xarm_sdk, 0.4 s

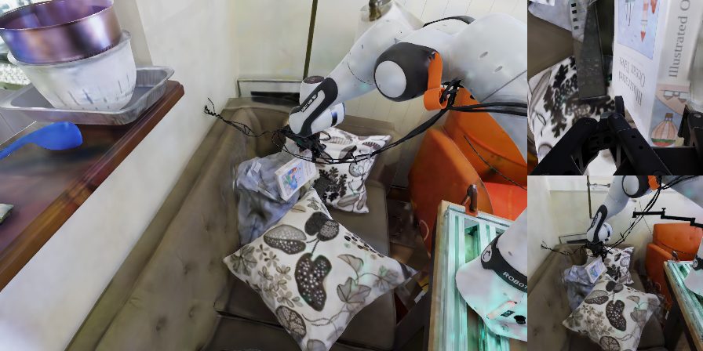R 551 -423 238, -4 -9 -100, 95 -32 -1, 45. Camera 316 479 989, 32 -66 -68, -90 -44 0
arm.set_servo_cartesian([551.2, -423.1, 237.9, -179.6, 5.5, 71.1])
arm.set_gripper_position(438)

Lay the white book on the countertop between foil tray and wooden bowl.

arm.set_servo_cartesian([542.6, -362.9, 239.1, -179.3, 5.4, 72.0])
arm.set_gripper_position(441)
